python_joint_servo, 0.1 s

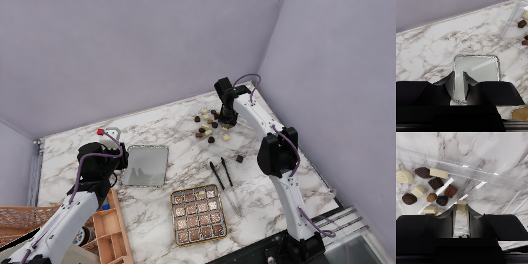R joints 3 149 140 -65 13 39, 537 -296 37, 27 -20 -94, -62 -78 -1, 24. L joints -14 113 72 9 6 4, 516 169 97, 80 -29 -53, -35 -94 0, 26. Camera 125 -10 756, 50 -17 -85, -34 -94 -1
right.servo_j([0.057, 2.603, 2.444, -1.138, 0.221, 0.684])
right.gripper.move(0.024)
left.servo_j([-0.245, 1.973, 1.256, 0.165, 0.103, 0.062])
left.gripper.move(0.026)

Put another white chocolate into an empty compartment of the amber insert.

right.servo_j([0.073, 2.565, 2.515, -1.250, 0.223, 0.686])
right.gripper.move(0.000)
